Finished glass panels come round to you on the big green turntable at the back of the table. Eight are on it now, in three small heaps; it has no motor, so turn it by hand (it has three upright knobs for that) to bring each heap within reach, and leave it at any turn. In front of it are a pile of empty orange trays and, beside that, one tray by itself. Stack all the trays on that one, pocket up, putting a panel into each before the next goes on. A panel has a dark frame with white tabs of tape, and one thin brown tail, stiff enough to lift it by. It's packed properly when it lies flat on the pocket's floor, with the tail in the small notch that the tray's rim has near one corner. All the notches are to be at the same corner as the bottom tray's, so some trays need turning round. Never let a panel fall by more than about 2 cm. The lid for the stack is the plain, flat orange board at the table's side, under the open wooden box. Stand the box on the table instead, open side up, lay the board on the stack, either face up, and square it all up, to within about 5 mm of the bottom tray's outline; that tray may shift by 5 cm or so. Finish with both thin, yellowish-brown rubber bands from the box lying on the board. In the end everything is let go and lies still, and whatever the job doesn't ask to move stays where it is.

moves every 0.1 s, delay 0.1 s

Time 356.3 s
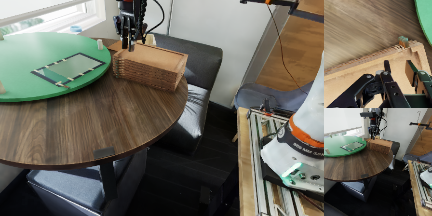C540 R476567404497599485412504547029e576463356

R436502462510433507495
R434502462509433506495
R434503462509433505500
R434503461508433504500
R434502460507433502500
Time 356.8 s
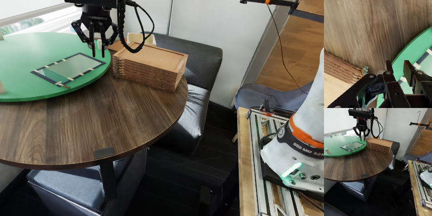C540 R453567385498600494410496456024e565470353

R439504463506438500500
R444506467506444500500
R458513480505460500500
R471520490503475500500
R482516498502486499500
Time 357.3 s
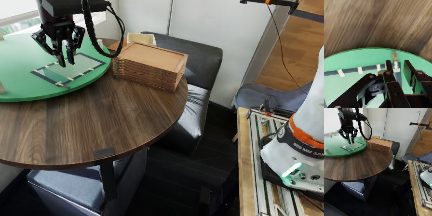C540 R439570373500600498446498416024e556478352

R489509502502492499500
R491502502502495500500
R493498501502497500500
R495497500
R495498500
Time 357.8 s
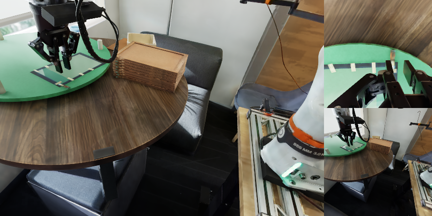C540 R438573374500600499450499413024e553481353

R496499499
R497501499
R498501500
hold
hold
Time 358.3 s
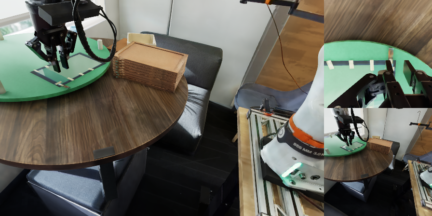C540 R436573373501600500452500412024e552482352

hold
hold
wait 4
R501506499
R501512499
R502522498
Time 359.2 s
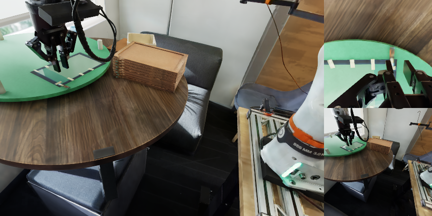C540 R437574374501600500452501412024e552483352

R502529498
R501529499
R499527499
R498522500500499503500
R498518500500499503500
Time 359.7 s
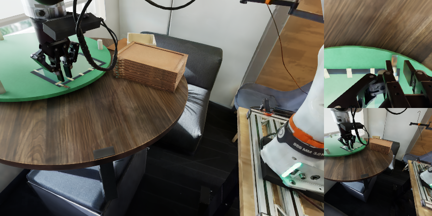C540 R437582373503600500452501412024e550485353

R499514500
R499513500
R499512500
R498512500
R498513500
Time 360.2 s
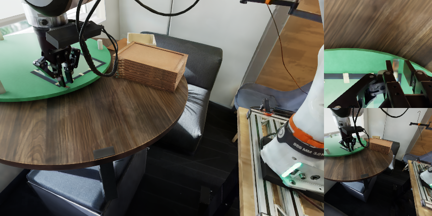C540 R437586373503600500453501412024e550486353

R498511500
R499508500
R499506500
R499504500
R499503501
